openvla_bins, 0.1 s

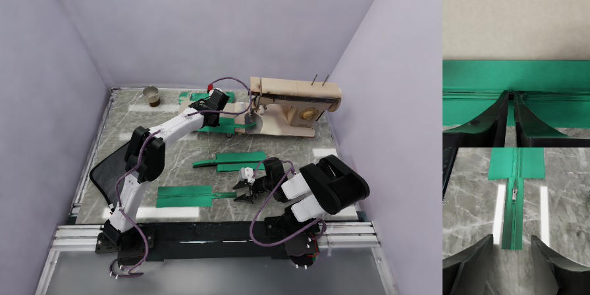R 57 184 867, -95 21 22, -7 -85 52, 48. L -54 -122 964, -6 -24 97, 99 11 9, 10. Camera 861, 2 -51 -86

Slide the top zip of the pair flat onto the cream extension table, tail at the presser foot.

128 128 128 128 128 128 140 126 128 129 129 128 128 0
